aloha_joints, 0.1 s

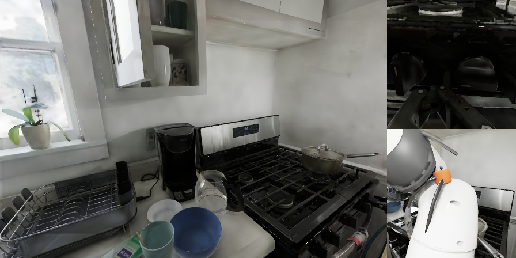R joints -66 66 -29 -117 97 72 2, 189 -403 -66, 99 7 -15, 8 -100 1, 66. Camera 53 673 481, 85 -48 -23, -50 -86 -4
[-1.152, 1.154, -0.513, -2.048, 1.695, 1.249, 0.041, 0.75]

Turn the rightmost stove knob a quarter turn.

[-1.157, 1.157, -0.513, -2.044, 1.693, 1.244, 0.041, 0.75]
